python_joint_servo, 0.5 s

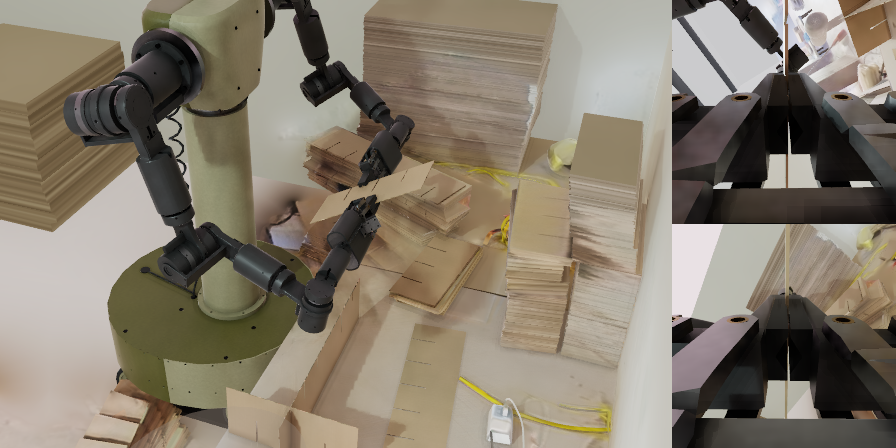R joints -75 90 106 -64 82 104 -42, 422 -64 396, -1 100 -1, 50 0 -87, 1. L joints -98 -72 129 -73 58 -61 54, 366 59 364, 0 -100 -1, 50 0 -87, 1. Camera 873 -1534 1388, -28 78 -56, 94 34 0
right.servo_j([-1.305, 1.574, 1.850, -1.115, 1.431, 1.823, -0.731])
right.gripper.move(0.001)
left.servo_j([-1.714, -1.263, 2.255, -1.268, 1.018, -1.069, 0.937])
left.gripper.move(0.001)

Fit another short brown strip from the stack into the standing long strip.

right.servo_j([-1.312, 1.547, 1.863, -1.159, 1.429, 1.840, -0.690])
right.gripper.move(0.000)
left.servo_j([-1.638, -1.188, 2.197, -1.331, 0.979, -1.054, 0.919])
left.gripper.move(0.035)
